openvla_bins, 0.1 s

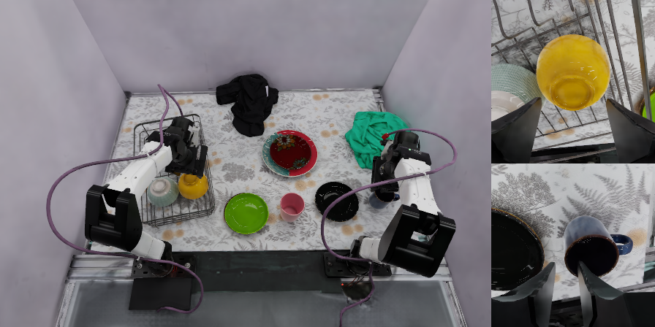R 433 80 936, 13 22 97, 98 15 -16, 26. L -191 32 974, 7 21 98, 99 11 -10, 72. Camera 960, -3 -51 -86

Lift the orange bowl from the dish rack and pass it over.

128 127 126 128 128 128 72 128 129 129 128 128 128 200
